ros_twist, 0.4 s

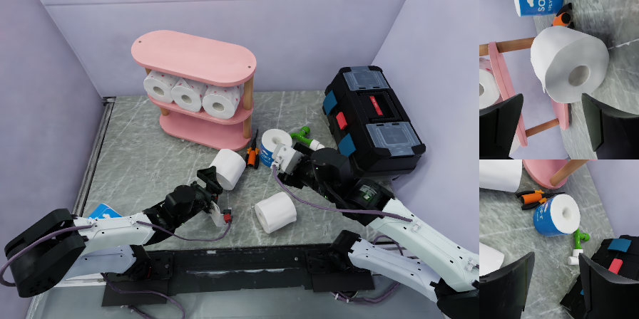R 233 -157 226, 77 44 -45, 63 -49 61, 55. L 246 78 108, 68 -64 -37, -32 19 -93, 76. Camera -155 12 860, 53 -3 -85, -4 -100 1

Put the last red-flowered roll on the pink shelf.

right_twist: {linear: {x: 0.000, y: 0.000, z: 0.000}, angular: {x: 0.00, y: 0.00, z: 0.00}}
right_gripper: {position: 0.055}
left_twist: {linear: {x: 0.055, y: -0.045, z: 0.009}, angular: {x: -0.07, y: -0.07, z: -0.02}}
left_gripper: {position: 0.075}
